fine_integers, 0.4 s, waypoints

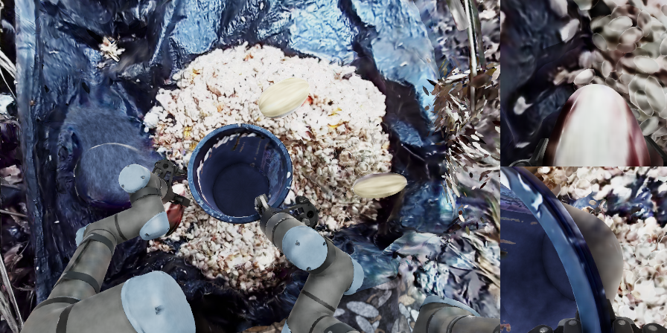R 492 -74 174, 45 13 -88, -88 -11 -46, 20. L 651 189 -30, -1 -12 -99, -58 -81 10, 85. Camera 344 1 1057, 31 -9 -95, -28 -96 0
49214,-7354,17398,-20461,17785,-3639,2048,65057,18866,-2973,28797,-9222,461,8456

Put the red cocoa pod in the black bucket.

49216,-7354,17402,-20462,17789,-3655,40,65135,18979,-2770,28821,-9231,549,4374
